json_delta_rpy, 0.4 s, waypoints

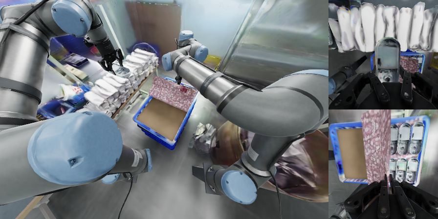R 622 -31 220, -10 5 -99, 91 -40 -11, 9. L 522 351 408, 0 0 -100, 91 -42 0, 67. Camera 66 -1 761, 49 11 -87, 10 -99 -7

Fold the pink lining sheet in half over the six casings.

{"right": {"position": {"x": 20.9, "y": -8.0, "z": -10.0}, "rotation": {"roll": 0.2, "pitch": 0.4, "yaw": -0.2}, "grip": 0.00}, "left": {"position": {"x": -0.6, "y": 0.1, "z": 0.8}, "rotation": {"roll": -0.1, "pitch": 0.1, "yaw": -0.6}, "grip": 0.62}}
